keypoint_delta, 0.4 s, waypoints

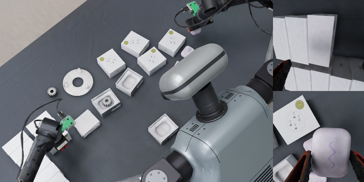R 256 1233 891, -10 96 26, 91 -2 41, 46. L -314 1245 391, -18 97 18, 68 25 -68, 91. Camera 1390, 0 90 43, 100 0 0

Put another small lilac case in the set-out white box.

R494470495538498523453500486 L500500500497499503503501497
